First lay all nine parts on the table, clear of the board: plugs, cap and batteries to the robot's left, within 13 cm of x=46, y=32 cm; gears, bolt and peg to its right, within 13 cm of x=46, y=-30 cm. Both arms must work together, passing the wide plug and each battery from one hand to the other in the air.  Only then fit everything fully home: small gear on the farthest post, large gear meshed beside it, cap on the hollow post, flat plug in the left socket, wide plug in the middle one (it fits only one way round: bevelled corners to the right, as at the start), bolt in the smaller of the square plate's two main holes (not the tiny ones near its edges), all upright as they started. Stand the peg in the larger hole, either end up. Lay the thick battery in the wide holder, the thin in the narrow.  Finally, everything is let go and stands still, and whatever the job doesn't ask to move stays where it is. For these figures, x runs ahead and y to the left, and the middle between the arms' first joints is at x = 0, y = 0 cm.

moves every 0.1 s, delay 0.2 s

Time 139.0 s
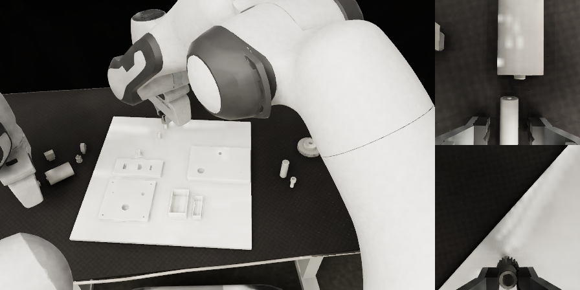C547 R468673434502600501563499422015e519563344 L392683384500600500558500419033e402539321

R499503502
R499503502
R499503501
R499502501
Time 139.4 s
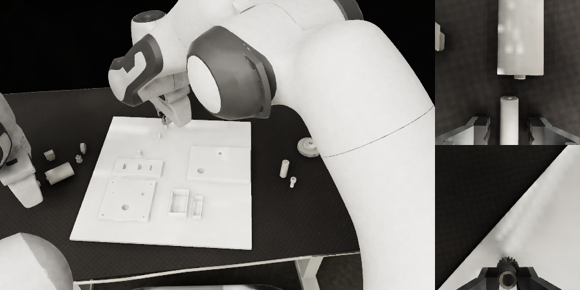C547 R468673434502600501563499422015e519563344 L392683384500600500558500419033e402539321

hold
hold
R499500501
hold
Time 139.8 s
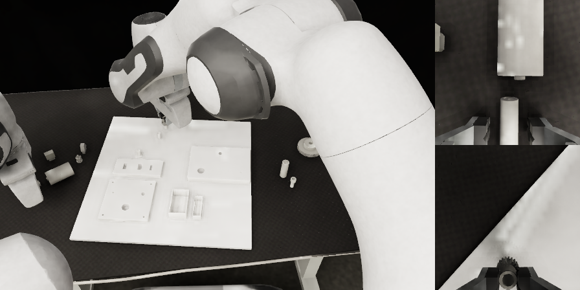C547 R468674434502600501563500422015e519564345 L392683384500600500558500419033e402539321

hold
R499501501
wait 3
R499501501
R499502501
R499503501
R499504501
R499505501
R500506500
R500507500
R500505500
R500503501
